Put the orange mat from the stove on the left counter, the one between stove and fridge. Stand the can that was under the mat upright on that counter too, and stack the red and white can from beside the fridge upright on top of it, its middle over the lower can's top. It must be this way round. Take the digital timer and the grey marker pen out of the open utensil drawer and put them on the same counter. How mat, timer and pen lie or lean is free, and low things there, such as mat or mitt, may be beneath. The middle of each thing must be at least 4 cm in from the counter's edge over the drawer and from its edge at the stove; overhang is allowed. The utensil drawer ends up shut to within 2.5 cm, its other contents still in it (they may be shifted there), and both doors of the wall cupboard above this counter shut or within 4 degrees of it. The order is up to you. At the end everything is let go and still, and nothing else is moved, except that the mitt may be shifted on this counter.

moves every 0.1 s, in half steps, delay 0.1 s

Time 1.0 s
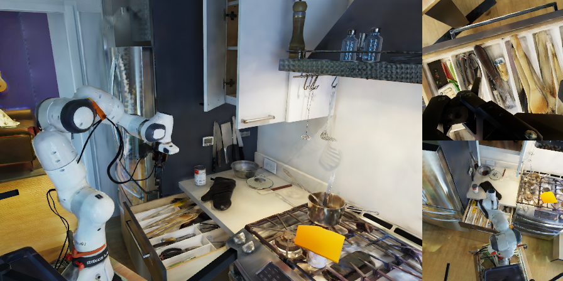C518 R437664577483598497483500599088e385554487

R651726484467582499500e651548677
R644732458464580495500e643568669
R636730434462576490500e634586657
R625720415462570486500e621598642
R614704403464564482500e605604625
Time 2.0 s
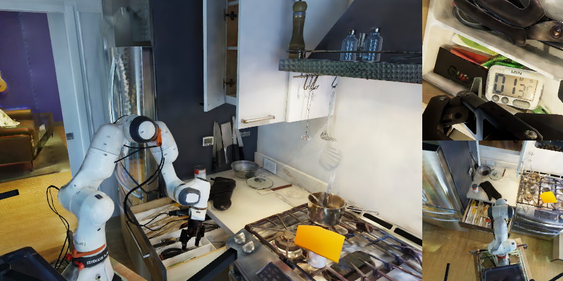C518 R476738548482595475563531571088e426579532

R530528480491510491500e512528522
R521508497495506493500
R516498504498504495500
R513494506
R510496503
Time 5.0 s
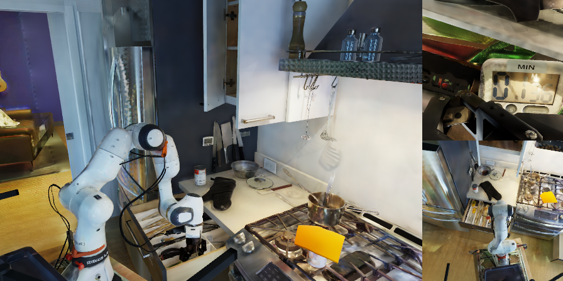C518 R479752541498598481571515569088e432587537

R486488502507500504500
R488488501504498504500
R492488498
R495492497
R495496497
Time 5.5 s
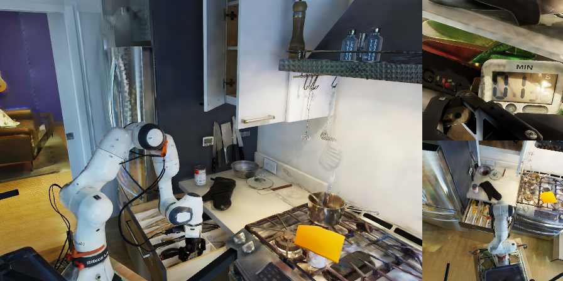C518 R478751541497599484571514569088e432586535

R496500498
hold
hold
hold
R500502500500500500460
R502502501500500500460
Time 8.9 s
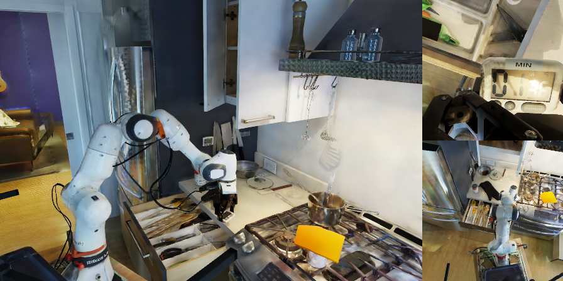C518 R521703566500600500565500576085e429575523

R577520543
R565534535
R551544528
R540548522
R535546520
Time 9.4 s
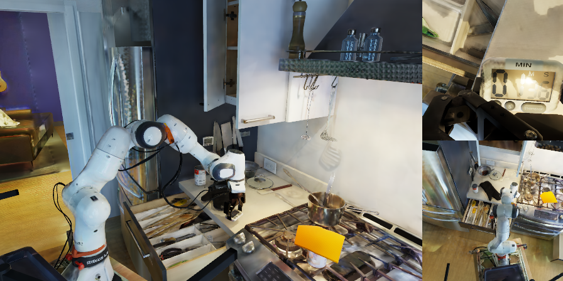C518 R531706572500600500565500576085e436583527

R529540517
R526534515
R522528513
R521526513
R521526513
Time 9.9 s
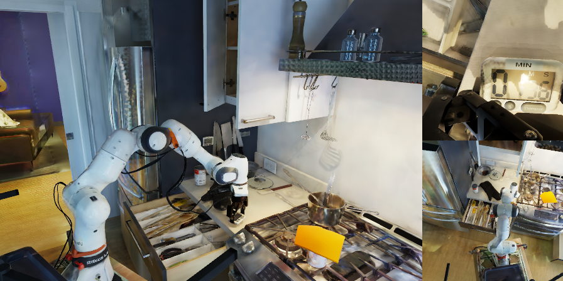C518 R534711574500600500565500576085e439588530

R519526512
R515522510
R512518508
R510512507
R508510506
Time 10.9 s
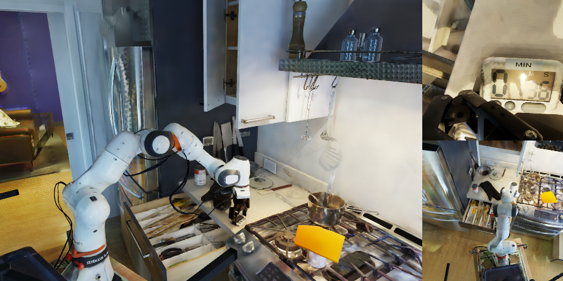C518 R537715576500600500564500576085e441592531

hold
hold
hold
hold
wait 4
R497498496500500500514
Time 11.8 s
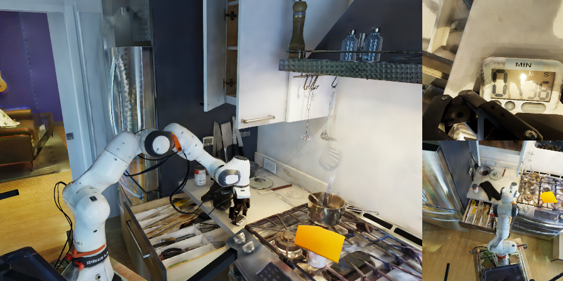C518 R537715576500600500565500576085e441592531

R497498496
R497498496
R497498496
R497498496
R496498498
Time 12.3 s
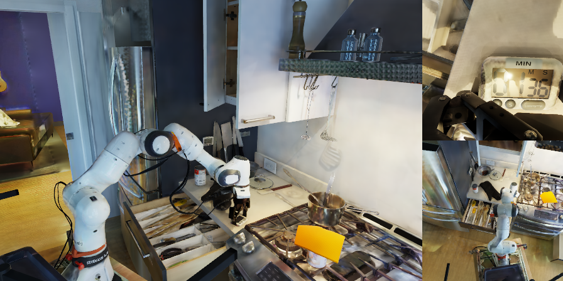C518 R537715576500600500565500576087e441592531

R496498498
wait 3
R490460497
R485424495
R462396492
R439382487
R444416487
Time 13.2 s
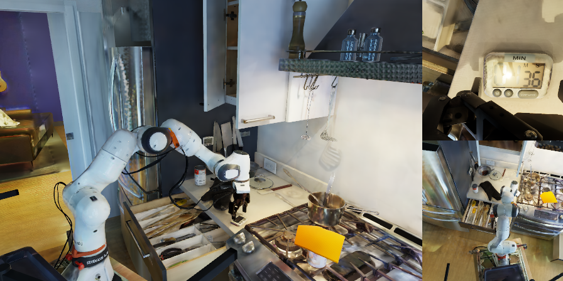C518 R536705576500600501565499576087e439587529

R454452488
R474486489
R488506487
R497510492
R503508495
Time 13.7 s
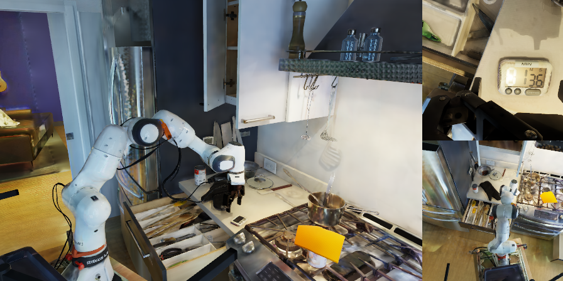C518 R529696575499600501565500576087e433579526

R504502500
R505500503
R507500504
R505502503
R506502501
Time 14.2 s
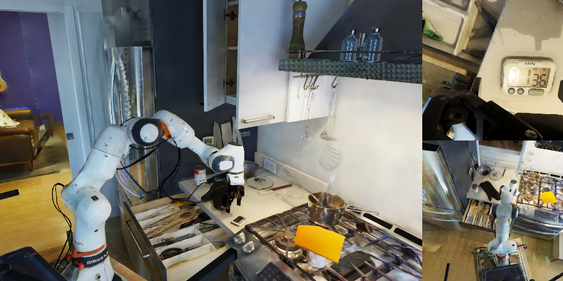C518 R529697574500600499565501576087e432579526

R504502500
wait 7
R496506503500496500500e502502501
R484514510500484500500e497500501
R461526519499468502500e493496501
R436540530499448502500e487492503
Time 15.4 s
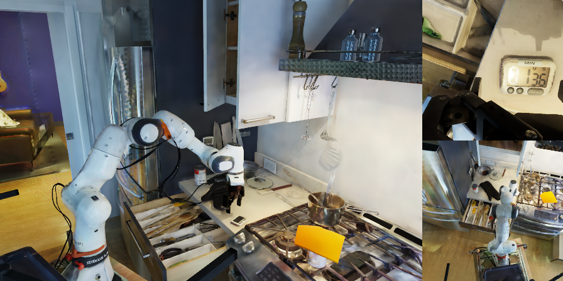C518 R529698574501600499563500578087e432579527

R411550538499428502500e481486502
R389554543501414503500e476480499
R371554543501402503500e471474495
R358548538501394503500e466468492
R347540533503390504500e462464487
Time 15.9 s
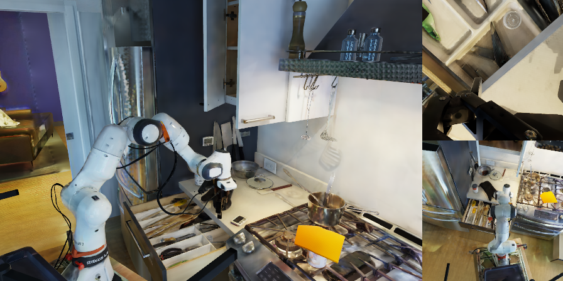C518 R512710583500600497521502598087e430579529

R343532526503390504500e459460484
R347524519504394502500e461460480
R360516512504400502500e462462478
R377508503504412500500e466464478
R403498498504428500500e471468478
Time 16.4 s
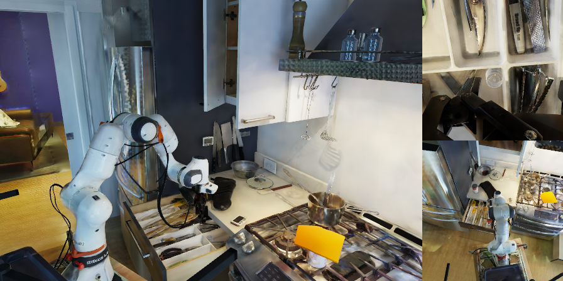C518 R485721591500600498456501590087e425576530

R435490492503450499500e477472479
R465484489502470501500e483478480
R487480491502484501500
R497480492503490499500
R498480495503492499500
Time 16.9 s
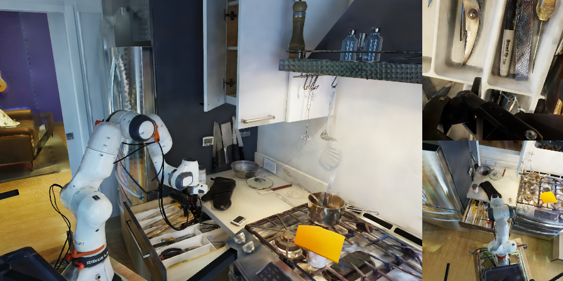C518 R474723591500600499436501577087e422574529

R498482495502494501500
R498482495
R498484495
R498488495
R496492496
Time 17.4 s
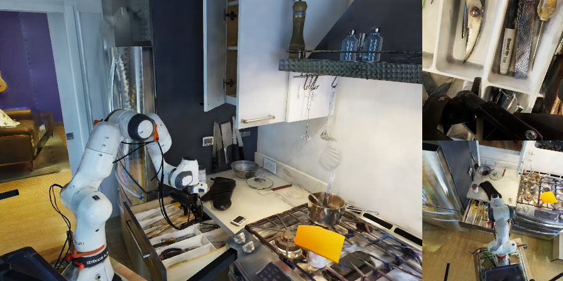C518 R475721590501600500434500575087e422573528

R495498497
R496500500
R497502501
hold
hold
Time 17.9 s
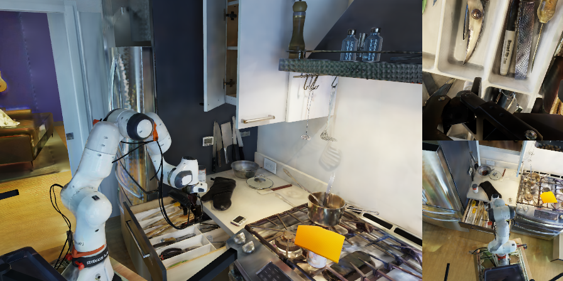C518 R474720590500600500433500574087e421572527

hold
hold
R503500504
R503500504
R503500504
R504514504500502500460
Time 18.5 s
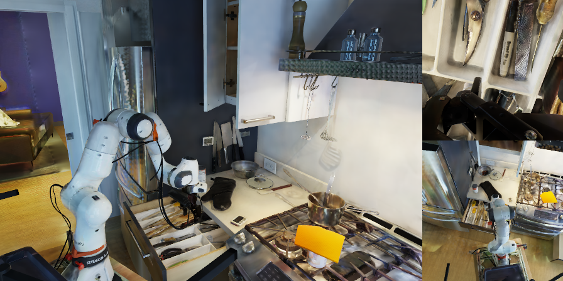C518 R474720589500600500434500575087e421572527

R506526505500504500460
R506540505500506500460
R508552506501506498460
R513560509501508498462
R517562511502510496472
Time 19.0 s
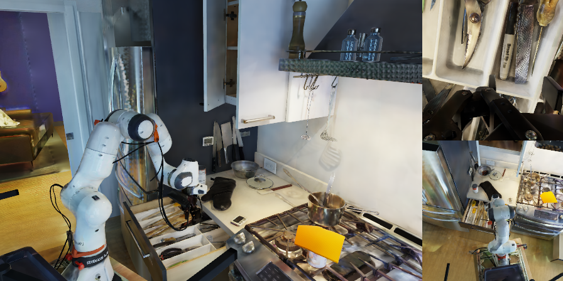C518 R473723589499600500434499575053e422573528

R519564512502512496481
R519564512500512496490
R521562513500512496500
R521562513501512494500
R519568512501510494500
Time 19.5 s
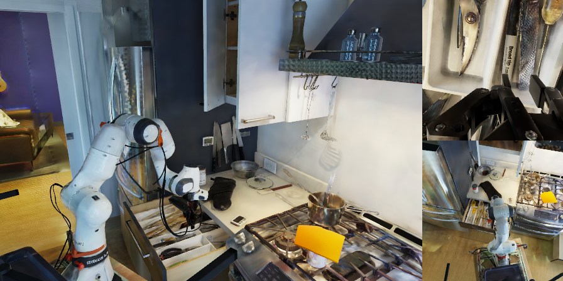C518 R474731589498600499437499578029e426578532

R515572510501510494500
R513560509501508494500
R513558509501506494500
R513554509501506494500
R512552508501506494500
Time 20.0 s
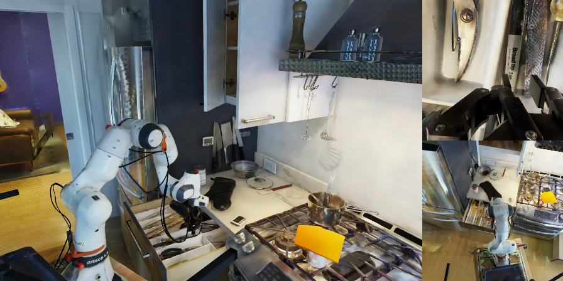C518 R475739590498600499438499579029e430584535

R512550508501506494500
R510546507501504494500
R510542507501504494500
R511540505501504494500
R511540505501504494500
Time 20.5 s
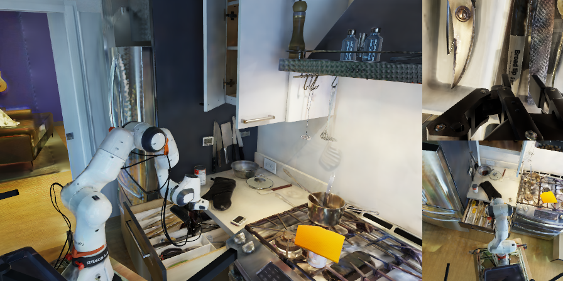C518 R475744590498600499439499579029e431588537

R511538505501504494500
R511532505501504494500
R511526505501504494500
R511522505501504494500
R511520505501504494500
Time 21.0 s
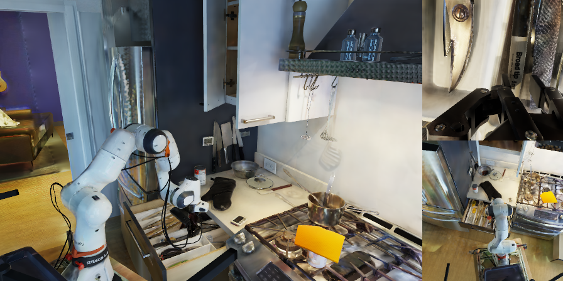C518 R475747590498600500439499579029e432590539

R507518504500504496500
R504512502
R502508501
R501504498
R498504499
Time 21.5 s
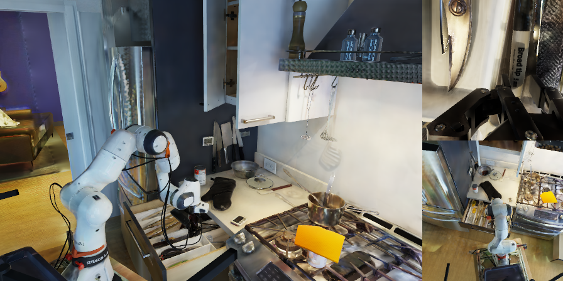C518 R476749591500600500440500580029e432591540

R498504499
hold
hold
hold
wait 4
R499502497500500500471
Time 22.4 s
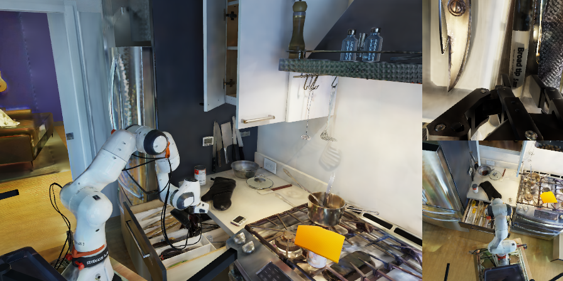C518 R476749591500600500440500580029e432592540

R499502497500500500471
R499502497500500500474
R502496501500500500483
R502496501500500500485
R502496501500500500485
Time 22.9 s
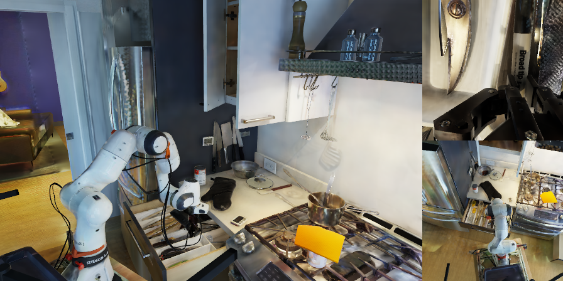C518 R476750590500600500440500580015e432592541

R502496501500500500485
R502496501
R502496501
R502496501
R502496501
R502496501
R502496501
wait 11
R500450500
R501404498
R512362499
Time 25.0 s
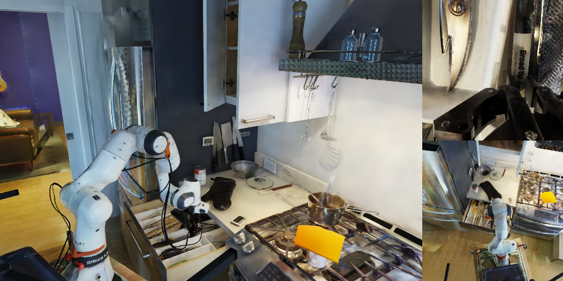C518 R476748591500600500440500580015e432590539

R521336495
R531328491
R541330489
R554346487
R565362490
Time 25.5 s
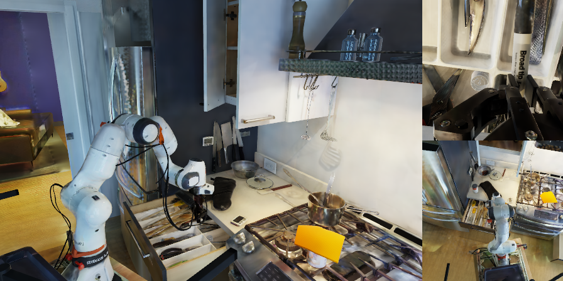C518 R484721593500600499442501581015e426577530

R577400498502494501490
R583432504502492501490
R585458509502492501490
R562482511502492501490
R567496518501492503490
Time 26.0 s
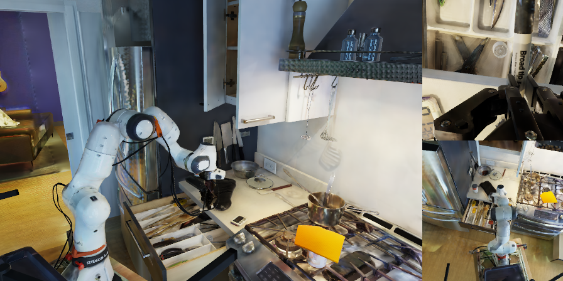C518 R499701591501600499442501581015e425572524

R575506524501492503490
R591508528501492503490
R576510527504492502490
R580514532504494502490
R582514537504494502490
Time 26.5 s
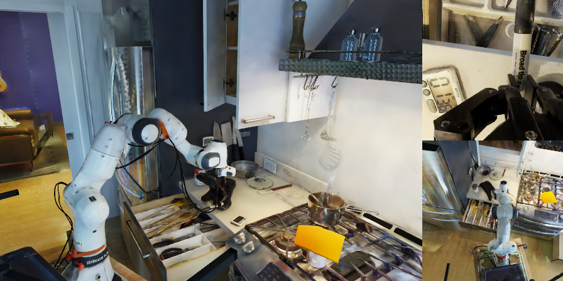C518 R512699592501600499441502581015e430577525

R590514543503492504490
R573514541503492504490
R578520546504492502490
R582524550504494502490
R585524554504494502490
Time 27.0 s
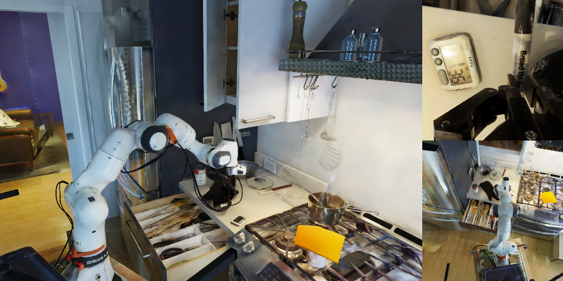C518 R525698595501600498441502581015e438585528

R574524549504494502490
R559540543504492502490
R543550539505492503490
R532554534505492503490
R526552533505492503490
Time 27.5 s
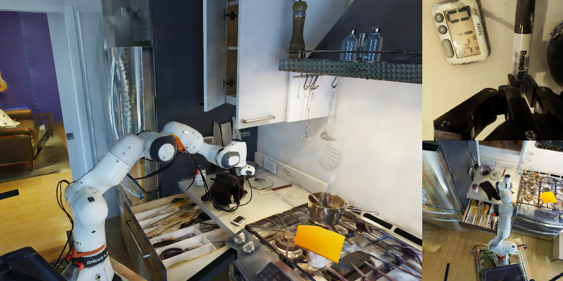C518 R536702599501600498442502581015e444597532

R520544530505492503490
R517536529505492503490
R513532527505492503490
R512530526505494503490
R510530525505494503490
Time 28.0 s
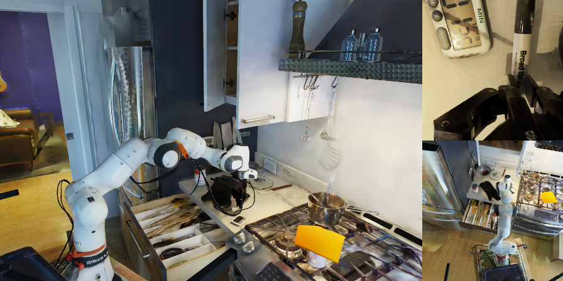C518 R540707601501600498441502581015e447604534

R508530524506494501490
R504526522506494501490
R503522521506492501490
R503516521506494501490
R503514521506494501490
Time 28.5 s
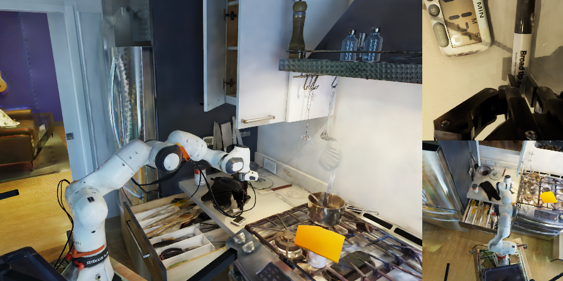C518 R541709601501600497441503581015e448607534

R501514521506494501490
R499514520505494503490
R499514520505494503490
R498510517504496502490
R499506511
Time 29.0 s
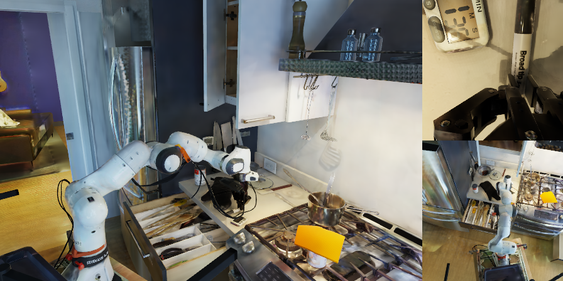C518 R541711603500600499440501580015e449609535

R499502506
hold
hold
R499496497
R498498495
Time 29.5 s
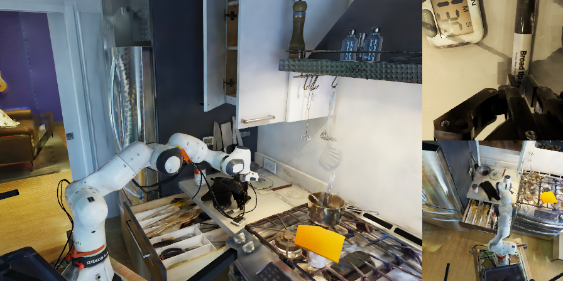C518 R541711604500600500439500579015e449610535

R498498495
R497498496
R497498496
R496498498
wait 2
R498498499500500500521
R498498499500500500521
R498498499500500500521
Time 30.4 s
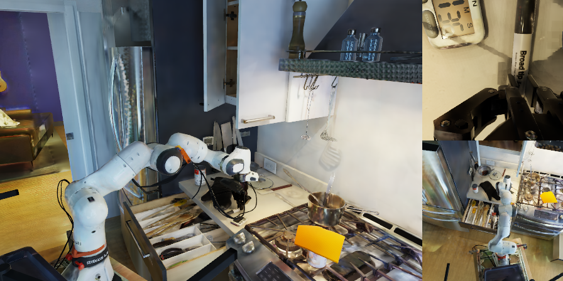C518 R541711604500600500439500579019e449610535

R498498499500500500513
hold
hold
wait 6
R496466496
R492432494
